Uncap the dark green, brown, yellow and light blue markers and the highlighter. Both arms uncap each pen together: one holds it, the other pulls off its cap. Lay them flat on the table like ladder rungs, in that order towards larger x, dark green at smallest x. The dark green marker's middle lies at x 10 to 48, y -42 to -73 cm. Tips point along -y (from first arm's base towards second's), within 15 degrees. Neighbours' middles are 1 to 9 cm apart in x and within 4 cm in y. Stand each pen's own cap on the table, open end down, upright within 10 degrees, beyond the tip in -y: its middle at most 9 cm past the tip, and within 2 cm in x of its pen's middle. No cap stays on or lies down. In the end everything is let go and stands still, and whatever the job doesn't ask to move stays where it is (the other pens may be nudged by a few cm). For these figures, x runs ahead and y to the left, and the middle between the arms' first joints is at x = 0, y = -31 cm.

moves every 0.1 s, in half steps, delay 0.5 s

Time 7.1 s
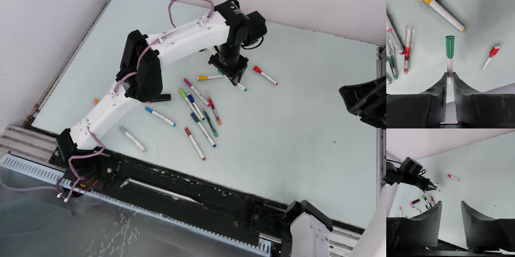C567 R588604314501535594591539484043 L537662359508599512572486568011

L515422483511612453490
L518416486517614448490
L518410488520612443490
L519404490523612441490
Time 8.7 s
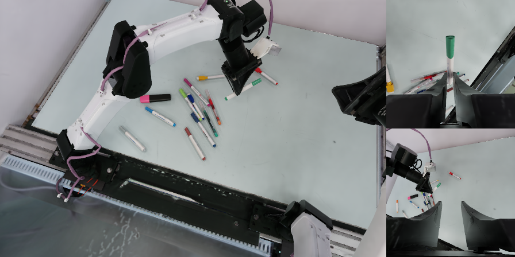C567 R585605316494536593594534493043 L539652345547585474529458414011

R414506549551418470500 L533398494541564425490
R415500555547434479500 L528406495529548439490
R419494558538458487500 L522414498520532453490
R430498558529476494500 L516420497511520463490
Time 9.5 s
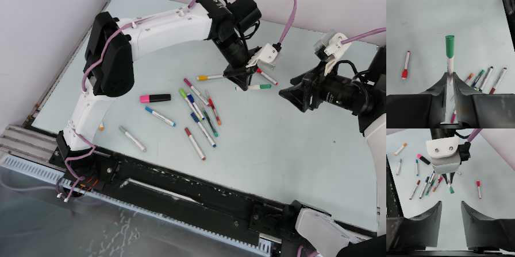C567 R558620330433536564568496573043 L544644343563566459445501417011

R500494508 L506444499501506482490
R499496506 L506468499500502490490
R499498504 L506492501
R499498504 L504504501
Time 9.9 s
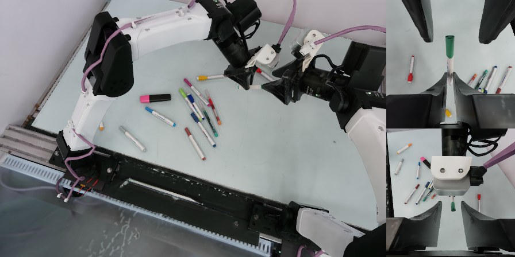C567 R550621336428532561561488578043 L545642342564564458441507420011

L502506502
L502506502
L502508502
L502510502
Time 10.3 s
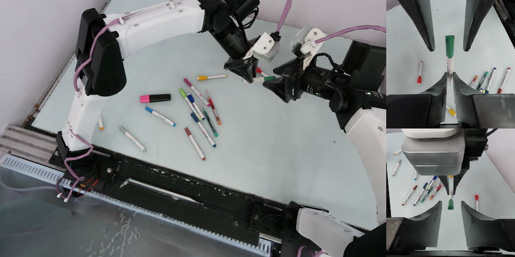C567 R551620337428531562562487578043 L546633342569558456439513422011

L500512502
L498512502
L498512502
L500512502
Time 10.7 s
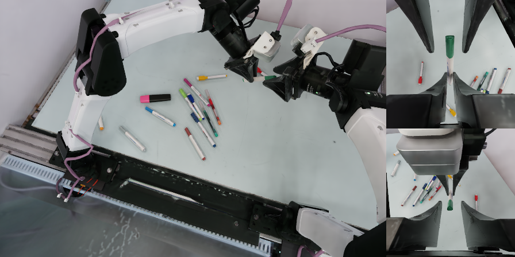C567 R551620337428531563562487577043 L546633342569557456439514422011

L500512502
L498512502
L498512502
L498510502
L500510502
L498508502
L498504502
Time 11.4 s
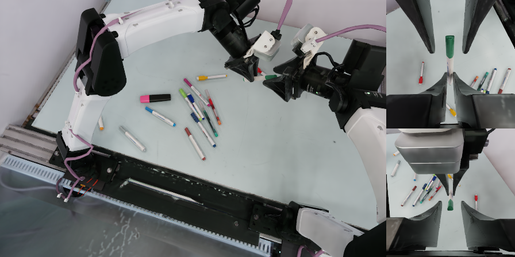C567 R551620337428531563562487577043 L546632342569557456439514422011

hold
hold
hold
R503504495
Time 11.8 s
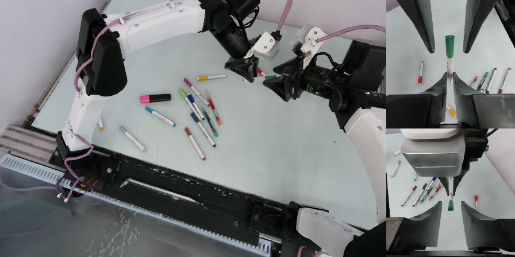C567 R551620337428531563562487577043 L546633342569558456439513421011

R507508493
R507508493
R505504495
R508498499
R508496499
R508496499
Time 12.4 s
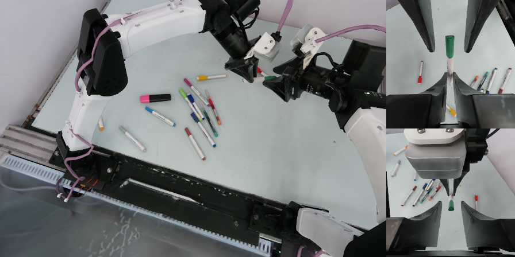C567 R550620337428531562562487578043 L546634343569558457440513421011

R508496500
R508496499
R504496499
hold
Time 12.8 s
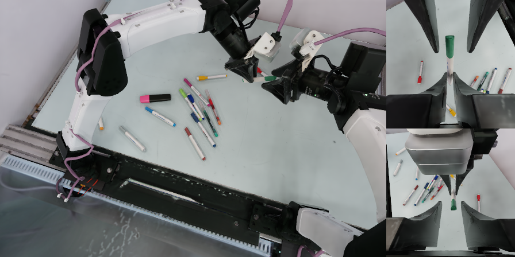C567 R550622336427531561561488578043 L546634343569558457440513421011

hold
hold
R500498498500500500460
R500498498500500500460
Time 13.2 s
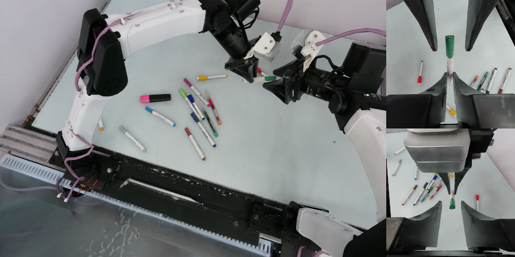C567 R551622336428531562561487578043 L546634343569558457440513421011

R500498498500500500468
R500498498500500500489
R500498498500500500489
R500498498500500500489
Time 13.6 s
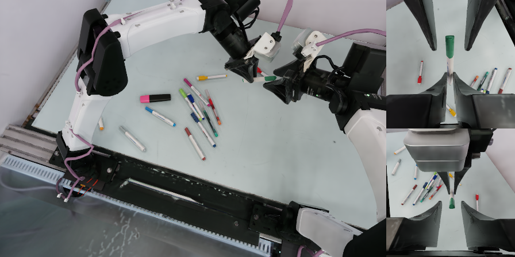C567 R551622336428531562561487578038 L546634343569558457440513421011

hold
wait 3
L494510503498498502490
L491520506497498505490
R502490500 L481540510494496509490
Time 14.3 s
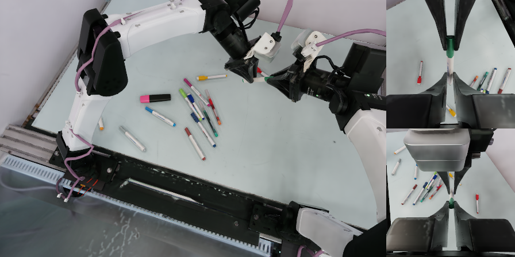C567 R551622336428531562561487578011 L546634342569558456439512421012

R504482497 L472560515490494514490
R510464490 L461580518487492519490
R516444489 L454594525486490523490
R522422488508500499490 L447598532487486527490
R522408490514498497490 L447594532487486529490
R512440486506496499490 L467570510490494520490
R509472484498498498490 L480552494492498514490
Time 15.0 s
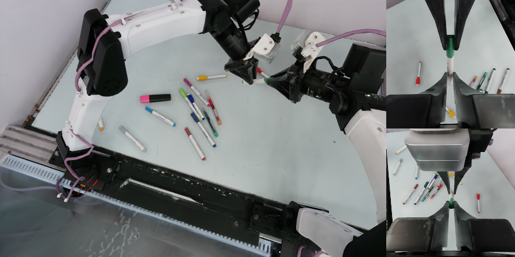C567 R551622335428532561561489578011 L546635341568557454439511422011

R525508463489512494490 L487540476493500516490
R544526443483526487490 L490534467492500520490
R571552411475544474490 L497522431495494540490
R588586387461556469490 L500516394495490558490
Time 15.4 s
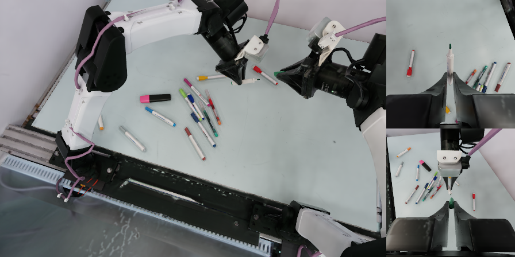C567 R554611333429530563562486577011 L540643348567561457444503417011

R602618373445560468490 L504518361504482575490
R611632365435558468490 L501528343510476586490
R611636359428550473490 L487556344520466592490
R606638352424544478490 L477576356530458592490
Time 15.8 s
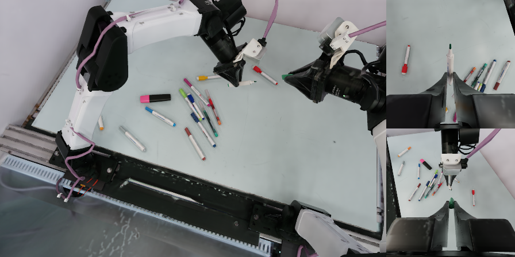C567 R558609327433533567566486574011 L538646347564564457444499417011

R594628352426532486490 L467598368540452584490
R581618356429522491490 L467604378551452574490
R554590390442508497490 L469604412547458554490
R532568421456498502490 L479600443542466539490
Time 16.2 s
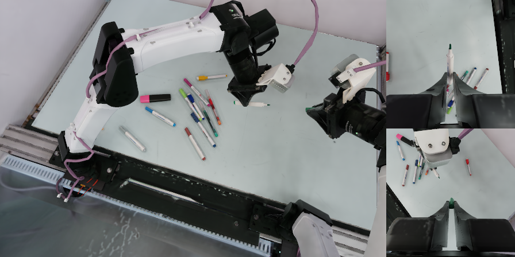C567 R573620309461553575584486553011 L544644326546580461448489415011

R509542453472492501490 L481596485529472525490
R501526471482492501490 L488594514521478516490
R498518480488496502490 L494586523514484510490
R497518484488496502490 L499580518509490504490
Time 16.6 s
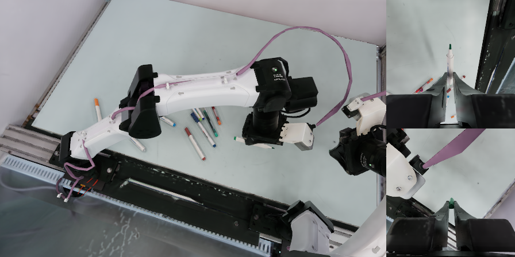C567 R589635290483576563594492534011 L544655301519596481464489407011

R497516486489498504490 L502562512507494503490
R497516486489498504490 L502548510504494501490
R496514489491498504490 L504532509
R497512493494498503490 L500530508503496504490
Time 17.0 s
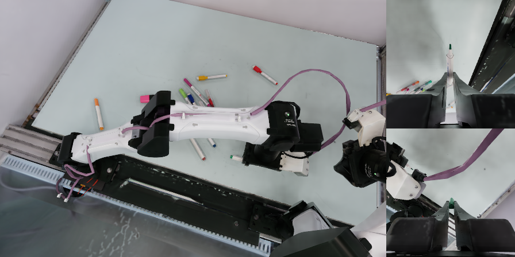C567 R592640284482583553593497536011 L542666294509599495473498404011

R499506496 L494526509503496506490
L494526509503496506490
L493524507503496506490
L495518505
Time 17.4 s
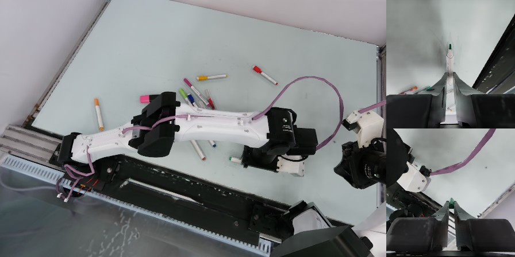C567 R592641283482584551593498537011 L543672294509600497475499403011

L494512503
L496506501
hold
hold
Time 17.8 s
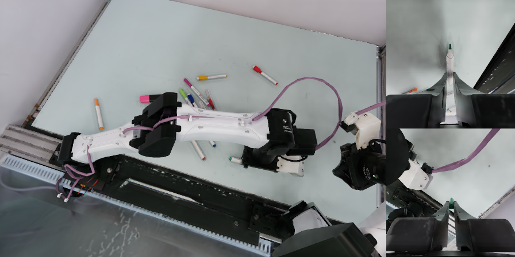C567 R592642282481585549593499538011 L543674295509600497476499403011

hold
L500496500500502500520
L500494500500502500520
L500490500500502500518
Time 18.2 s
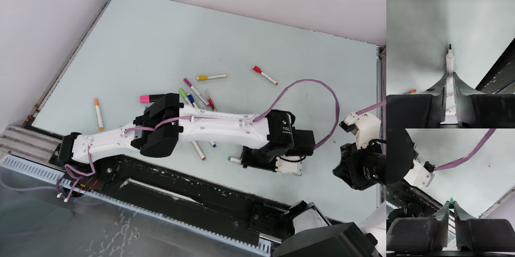C567 R592642282481585549593499538011 L543676295507600498477500403011

L500484500
L496474499
L494464499
L485428499
L477392498
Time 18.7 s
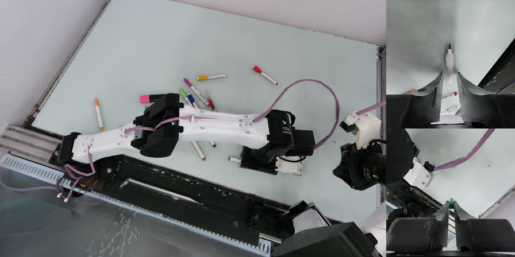C567 R592642282481585549593499538011 L543676295507600498477500403029

L475374499499500496500
L478360500500498492500
L474376505500474490500
L467400508500452492500
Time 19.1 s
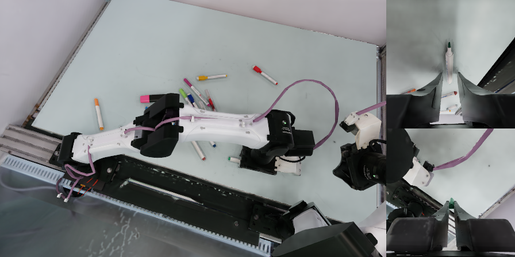C567 R592642282481585549593499538011 L542676295506600498477500403030

L454426515501422496500
L445448521502400500500
R491504504500496500490 L449458522506386497500
R483508507500490500490 L455458521507378493500
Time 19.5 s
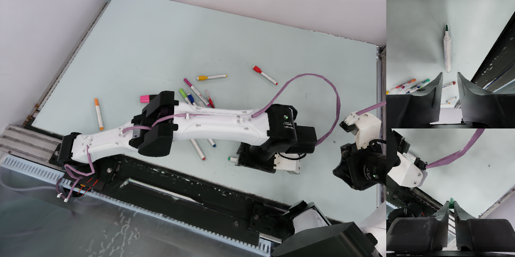C567 R592642282481585549593499538011 L538668295503600498478499402030

R446530516500464500490 L461454520510374488500
R413552525500440502490 L465452519512372486500
R380576533500416500490 L467454520513372483500
R373582540504406497490 L465458521515370483500
